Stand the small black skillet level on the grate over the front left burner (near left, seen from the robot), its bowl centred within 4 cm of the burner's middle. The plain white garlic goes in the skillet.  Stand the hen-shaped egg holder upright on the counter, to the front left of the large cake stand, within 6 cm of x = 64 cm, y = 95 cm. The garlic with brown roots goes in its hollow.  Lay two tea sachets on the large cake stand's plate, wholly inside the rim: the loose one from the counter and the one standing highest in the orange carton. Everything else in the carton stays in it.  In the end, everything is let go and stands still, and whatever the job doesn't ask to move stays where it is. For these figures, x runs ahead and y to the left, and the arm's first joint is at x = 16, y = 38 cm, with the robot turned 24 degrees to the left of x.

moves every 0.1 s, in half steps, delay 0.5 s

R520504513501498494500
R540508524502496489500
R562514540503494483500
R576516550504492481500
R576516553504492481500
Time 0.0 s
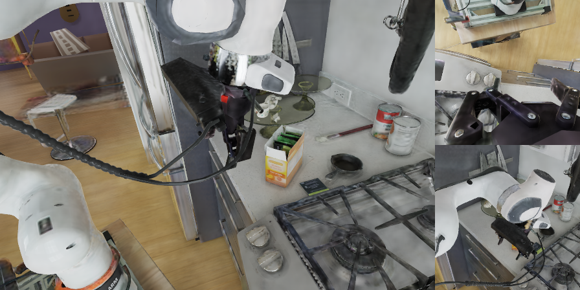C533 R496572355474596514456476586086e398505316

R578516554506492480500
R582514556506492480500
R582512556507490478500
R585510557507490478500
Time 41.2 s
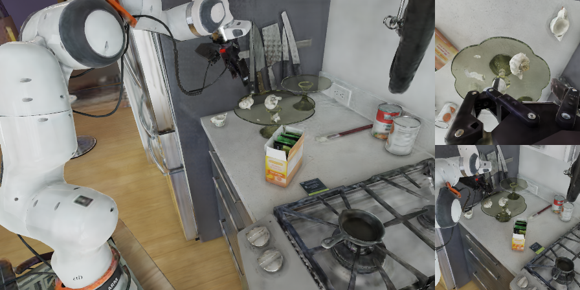C533 R516585483525596511461500592085e435513374

R491498494
R495498496
hold
hold
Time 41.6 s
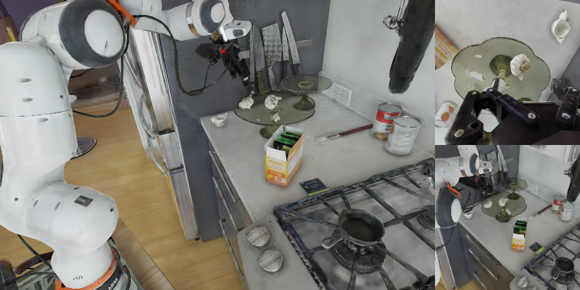C533 R516585482525596510459501591085e435513374

hold
hold
hold
hold
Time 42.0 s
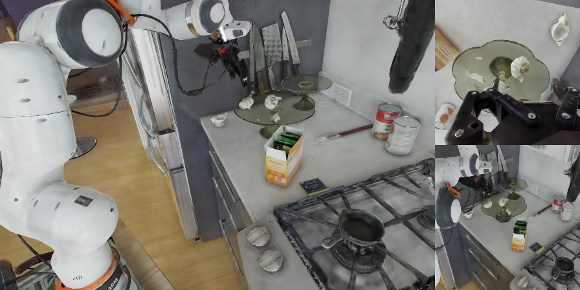C533 R515585481524597510458500591085e435513373

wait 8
R506524506500496500495
R512548507500492500495
R518570510500488500500
R525584512502484499500
R527582511502488499500
R525572510502492499500
R520554508
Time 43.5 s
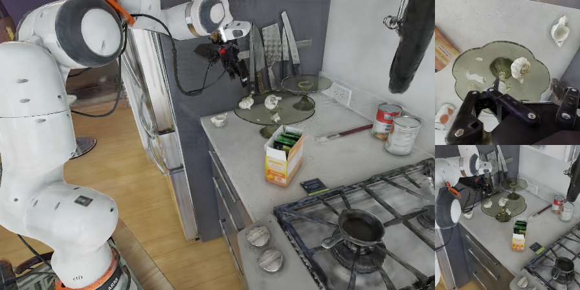C533 R515586481523597510457501590082e435513373

R515542509
R513530508
R513526508
R509518506
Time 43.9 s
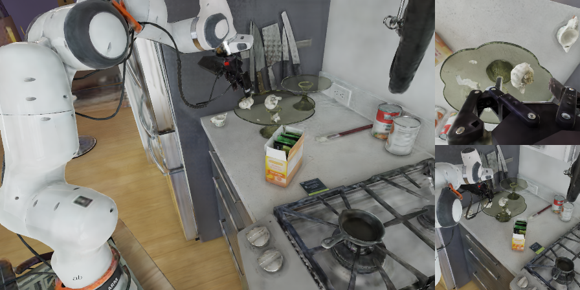C533 R517599482522597511452501588080e437515377

R508512504
R508506504
R505504504
R505504504
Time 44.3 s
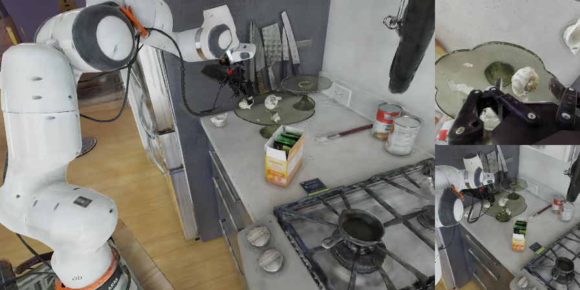C533 R519604483522597511452502588080e438517379

R504504502
R501504502503500501460
R501502502503500501460
R498500501500500500460
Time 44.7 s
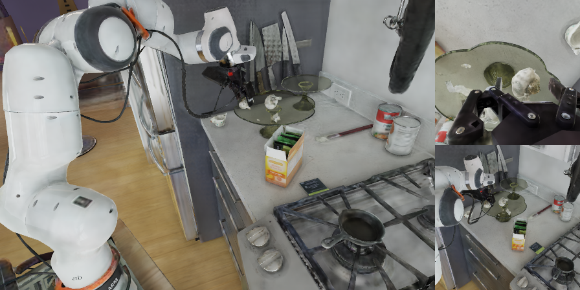C533 R519605483523597511452501587080e438517379

R498500501500500500460
R498498501500500500460
R500498500500500500460
R501498497500500500460
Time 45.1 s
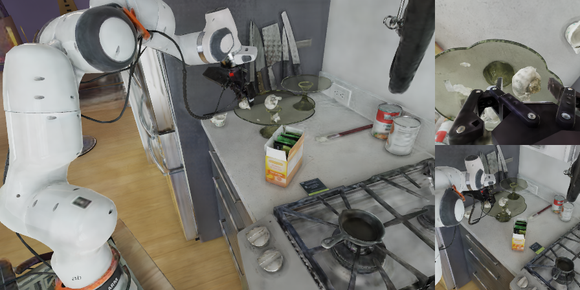C533 R520606483523597512451500587073e439517379

R500498500500500500460
R500498500500500500460
R500498500
R500498500
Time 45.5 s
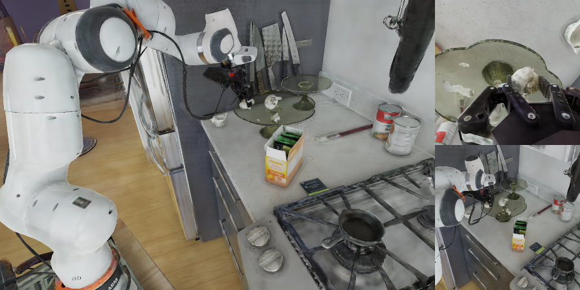C533 R520606484522597513451500587048e439517379

R500498500
R500498500
R499482498
R499466498
R494444494
R489426490
R485428488
R482436488
R486460490
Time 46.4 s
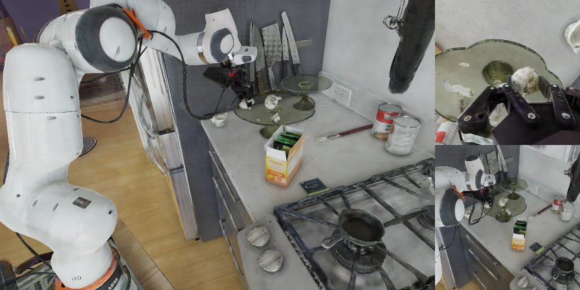C533 R520605484523597513451500587048e438517378

R492480491
R496492493
R497498495
R498496497
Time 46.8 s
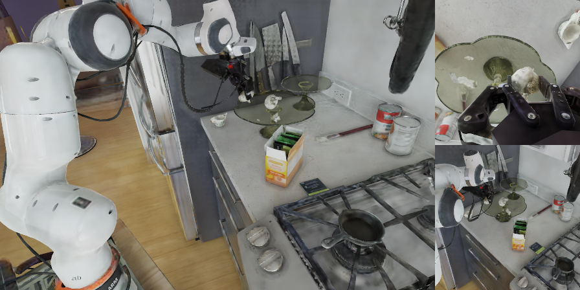C533 R519597483523596514451498587048e438515376

R500494500
R503496501
R503498501
hold
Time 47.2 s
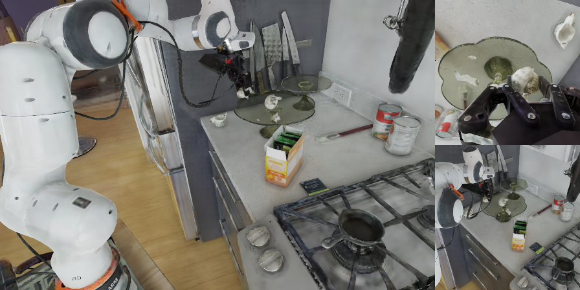C533 R518594482522597514451498587048e437514375

hold
hold
R488496515
R474490529
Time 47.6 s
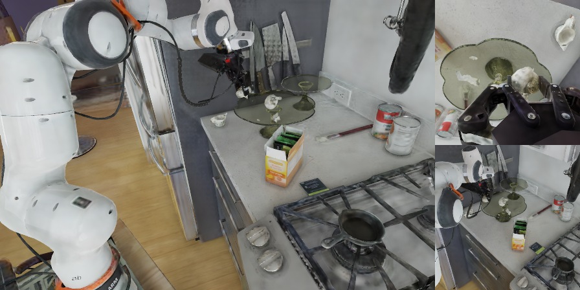C533 R517593482522597513450500587048e437514375

R454496550
R441506563
R442516564
R445530565
R447540566500502500490
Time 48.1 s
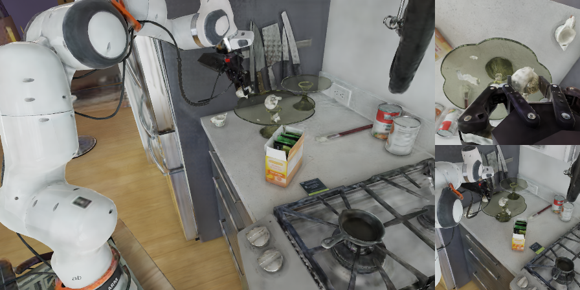C533 R516593483522597513450500587048e436514375

R451544563
R452554562
R456560560
R459564558
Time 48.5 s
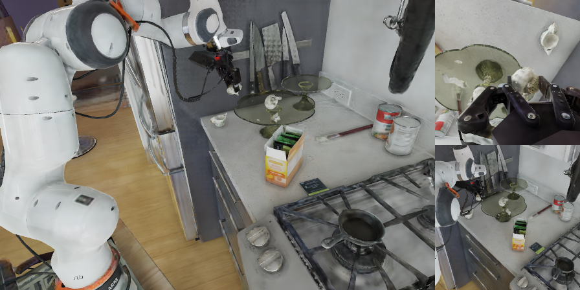C533 R507593490522597513450500586048e435515378

R469574551
R479580545504500499490
R485580536
R494558528
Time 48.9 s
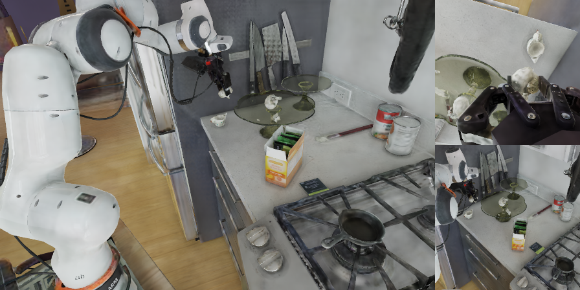C533 R499599498522597511449501586048e433519383

R497548521506502498490
R498540516506502498490
R499538513507502500490
R498536508506504501490
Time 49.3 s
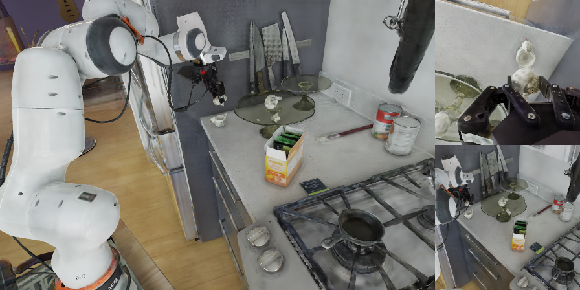C533 R493612504522597511448502586048e433523389

R497534507506504501490
R496530505506504501490
R498528504506502501490
R497522502506502501490
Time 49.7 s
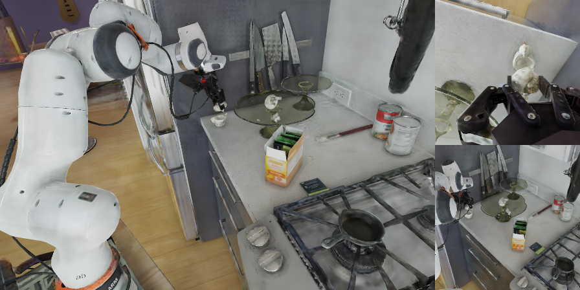C533 R493618506522597511448502585048e433526392

R497522502506502501490
R497522502506502501490
R496522501506502501490
R496520501506502501490
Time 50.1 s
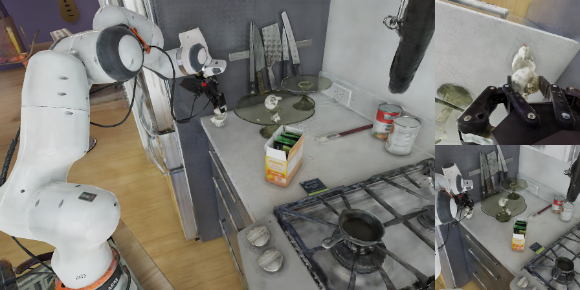C533 R493622507523597511448503586048e434527393

R496514501506502501490
R496510501506504501490
R496508501506504501490
R496508501506502501527
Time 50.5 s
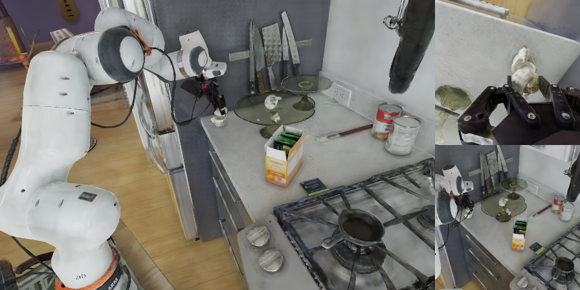C533 R493624507523597511448503586048e434528394

R496508501506502501527
R497506499506502501527
R498504497504502502520
R499500496501502502512
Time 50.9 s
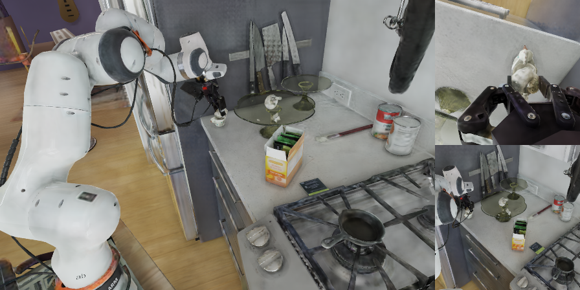C533 R493625507523597511448503586048e434529394

R498496494
R499494496
R499494496
R499496496
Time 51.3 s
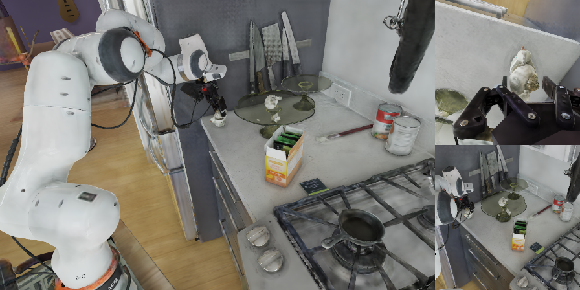C533 R492627508523597513449501586071e434529394

hold
hold
hold
hold
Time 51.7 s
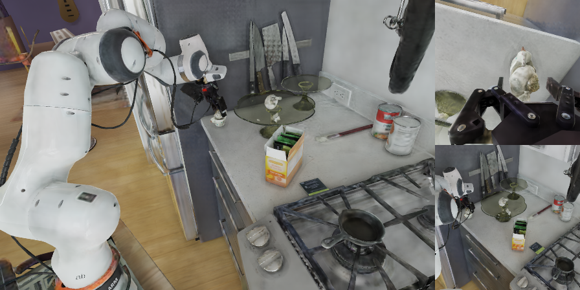C533 R492627507522597513450500586074e434528394

hold
hold
hold
hold
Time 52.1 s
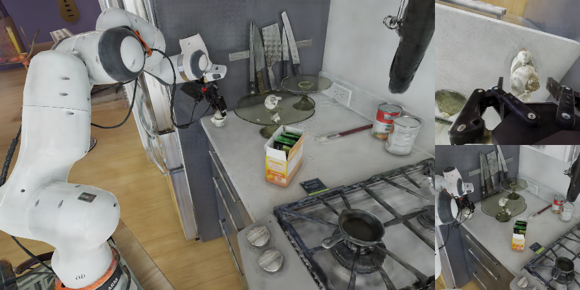C533 R492626507522597513450500586074e434527393

R496474498
R493446497
R498404489500500500512
R502370484500500500512
R530360469500500500509
R557366455
R589388442
R609408436
R604434444
R590452455
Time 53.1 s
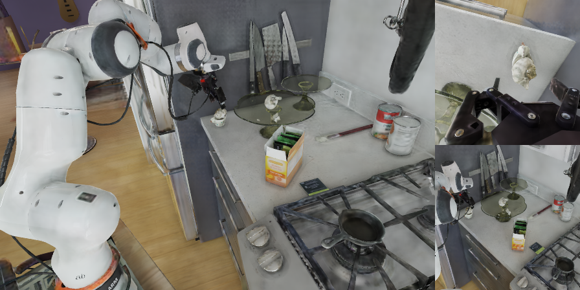C533 R492614505522597513451500587085e433524389

R576462467499494503500
R549474484501494504500
R549476484501494504500
R557476482501494504500
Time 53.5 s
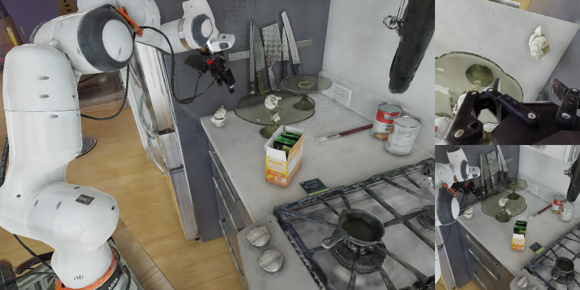C533 R505595495524596512452501588086e435518382

R570474476502494503500
R560478482502494503500
R557482484502494503500
R547486491502494503500
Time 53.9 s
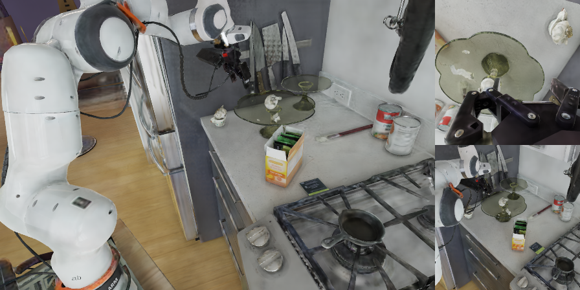C533 R517590488524596511452502588086e438517379

R544490495502494503500
R539492498502494503500
R537494502501494504500
R530496506501494504500
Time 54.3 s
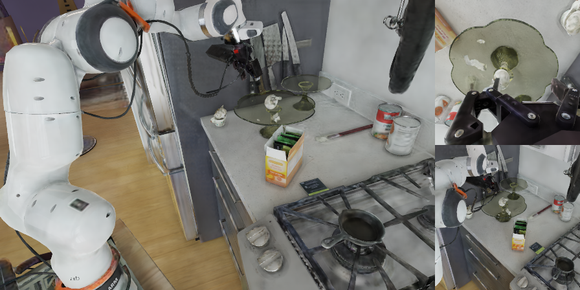C533 R527586482524596511453502588086e440517377

R527502511501494502500
R526506514501494502500
R524508515501494502500
R527508516501494502500
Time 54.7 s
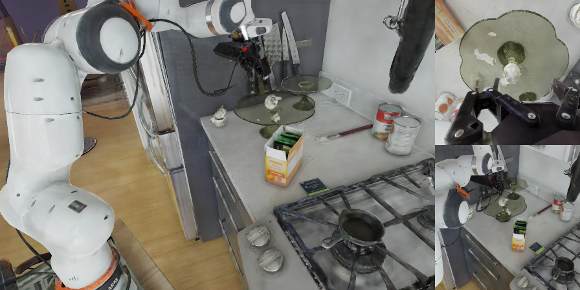C533 R532585478524596512453501588086e442517376

R529508515502494503500
R524506518504494502500
R519504518504494502500
R514502522503494501500
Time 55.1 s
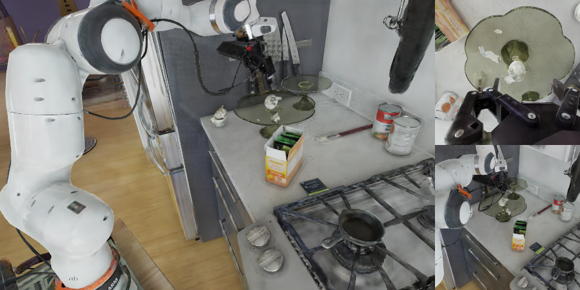C533 R535584476524597511453502588086e443517376

R511502524503494501500
R511502524503494501500
R510502522503494501500
R510504519
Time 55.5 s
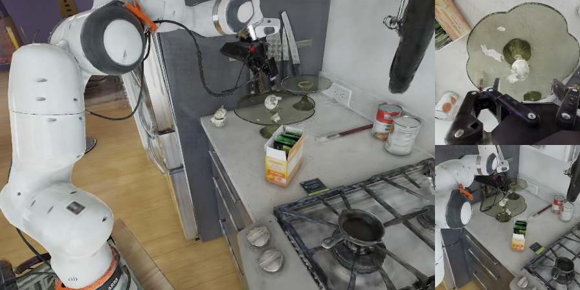C533 R538585475523597511453501588086e444518377

R509504513
R504502509
R501498504
R497496502
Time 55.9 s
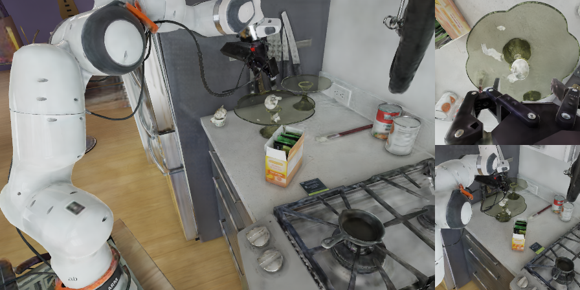C533 R538585476523597512452500588086e445518377

R496496498
R497498495
R497500495
R497500495
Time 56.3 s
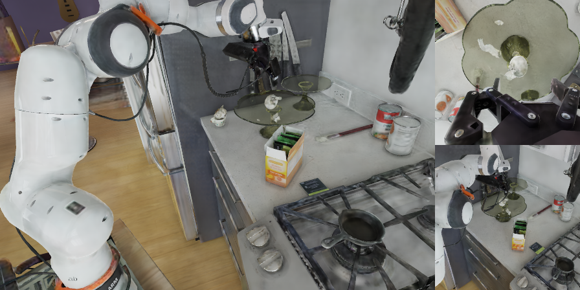C533 R539586478523597513451500587086e446520379

R497500495
R497500495
R497500495
R495500496
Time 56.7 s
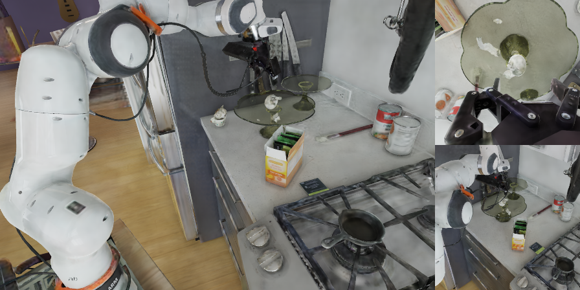C533 R539585478523597513450500587086e446520379

R496500498
R496500498
R498500497
R496500498
R496500498
R498500497
R499510496500492500494
R501520494500484500494
R505536497500474500500
R512546500503466501500
R518560505503474501500
R521570510503482498500
R523570516503490498500
R523568523503494498500
R523558523505496497500
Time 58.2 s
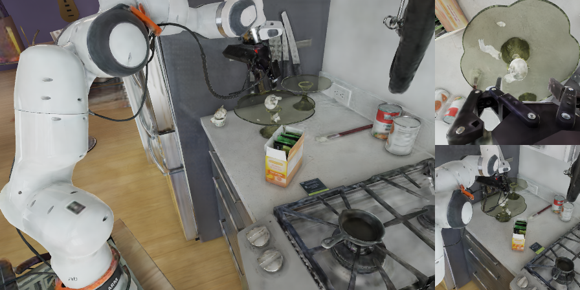C533 R539589477520597513442501582080e446520379

R524546522505496497500
R522538519505496497500
R521530517
R520522516
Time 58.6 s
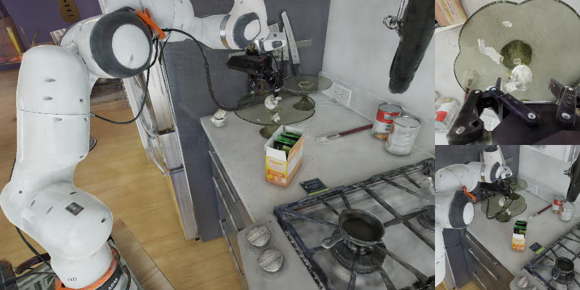C533 R540597477519597514438501578080e447520379

R517514515
R517510515
R516508513
R516508513
